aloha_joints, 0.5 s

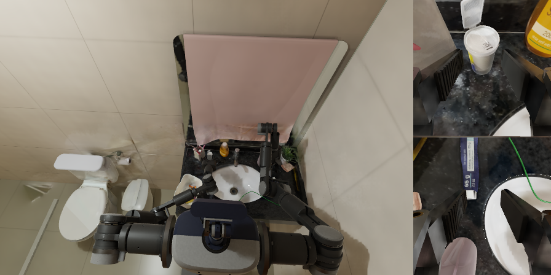R joints -43 105 102 -64 147 -125 -46, 491 -352 117, -31 -16 -94, -57 82 5, 42. L joints -104 -106 150 -78 40 75 -65, 623 49 37, 76 0 -65, 0 -100 0, 47. Camera -152 24 1383, 57 3 -82, 6 -100 0
[-1.817, -1.853, 2.619, -1.361, 0.691, 1.316, -1.128, 0.62, -0.758, 1.836, 1.778, -1.123, 2.562, -2.190, -0.797, 0.56]

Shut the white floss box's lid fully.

[-1.822, -1.851, 2.621, -1.352, 0.697, 1.311, -1.141, 0.00, -0.761, 1.833, 1.778, -1.122, 2.561, -2.188, -0.797, 0.57]
